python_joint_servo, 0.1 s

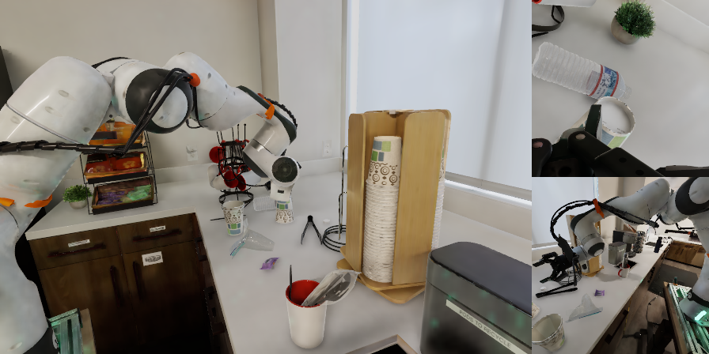R joints -8 40 24 -91 99 148 15, 797 259 221, 57 76 -32, 78 -38 50, 89. Camera 138 -563 501, 56 79 -25, 81 -59 -5
arm.servo_j([-0.133, 0.698, 0.417, -1.583, 1.720, 2.587, 0.263])
arm.gripper.move(0.089)

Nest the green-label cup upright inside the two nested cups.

arm.servo_j([-0.067, 0.860, 0.439, -1.426, 1.914, 2.694, 0.426])
